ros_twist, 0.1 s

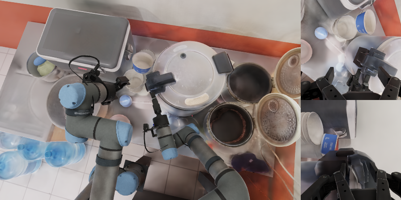R 476 273 337, 86 50 -1, 1 0 100, 52. L 444 402 450, 37 -20 -91, 75 -51 42, 88. Camera 278 159 1224, 19 13 -97, 25 -96 -8

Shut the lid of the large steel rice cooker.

right_twist: {linear: {x: -0.010, y: -0.004, z: 0.005}, angular: {x: 0.00, y: 0.00, z: 0.00}}
right_gripper: {position: 0.052}
left_twist: {linear: {x: 0.000, y: 0.000, z: 0.000}, angular: {x: 0.00, y: 0.00, z: 0.00}}
left_gripper: {position: 0.088}
